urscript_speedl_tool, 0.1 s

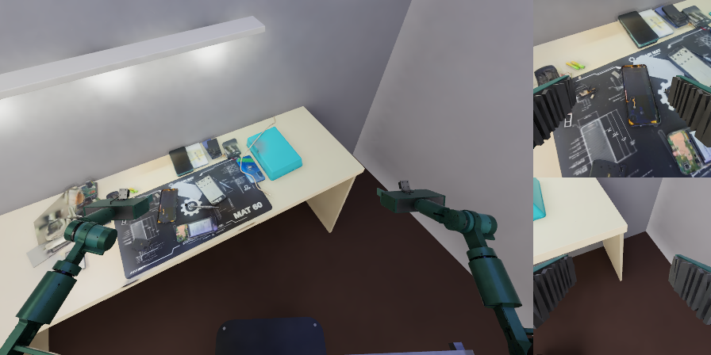R 437 763 506, -4 67 74, 100 -1 6, 80. L -468 760 480, -1 68 73, 100 -1 2, 80. Base. Camera 922, -1 80 60, 100 1 0

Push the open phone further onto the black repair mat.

speedl(in_tool([0.000, 0.000, 0.000, 0.00, 0.00, 0.00]), a=5) # right
rq_move(0) # right
speedl(in_tool([0.000, 0.000, 0.000, 0.00, 0.00, 0.00]), a=5) # left
rq_move(0) # left
set_base([0.052, -0.009, -0.05])
